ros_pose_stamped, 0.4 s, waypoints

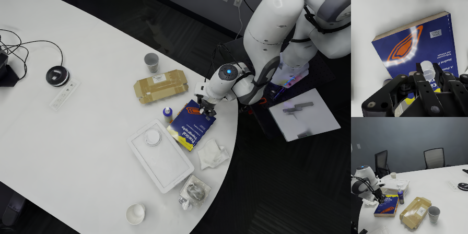R 443 25 138, 17 4 -98, -13 99 2, 23. Camera 698 256 1096, -11 -26 -96, -92 39 0
pose: {position: {x: 0.4429, y: 0.0250, z: 0.1382}, orientation: {x: -0.062, y: 0.994, z: 0.015, w: 0.086}}
gripper: {position: 0.0231}

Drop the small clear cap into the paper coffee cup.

pose: {position: {x: 0.4882, y: -0.1328, z: 0.1678}, orientation: {x: 0.066, y: 0.997, z: 0.011, w: 0.045}}
gripper: {position: 0.0072}
